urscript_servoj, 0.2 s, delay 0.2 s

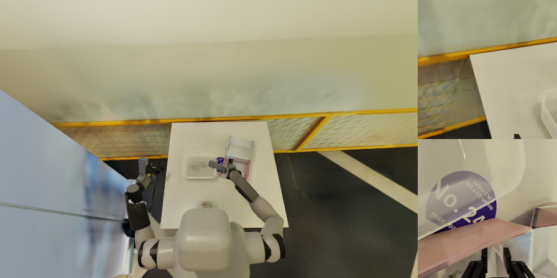R joints 20 25 -37 -104 -62 57 65, 494 -152 59, 59 -6 -80, 75 -32 58, 21. L joints 8 18 -21 -118 1 54 -41, 465 324 153, 80 -22 -56, -25 -97 2, 70. Camera 39 -3 1227, 49 -1 -87, -5 -100 -1
servoj([0.3438, 0.4376, -0.6458, -1.8071, -1.0868, 0.9922, 1.1390]) # right
rq_move(178) # right
servoj([0.1454, 0.3128, -0.3731, -2.0566, 0.0120, 0.9429, -0.7171]) # left
rq_move(0) # left

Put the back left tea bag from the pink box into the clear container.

servoj([0.2537, 0.4228, -0.6490, -1.8381, -1.1140, 0.9878, 0.9738]) # right
rq_move(175) # right
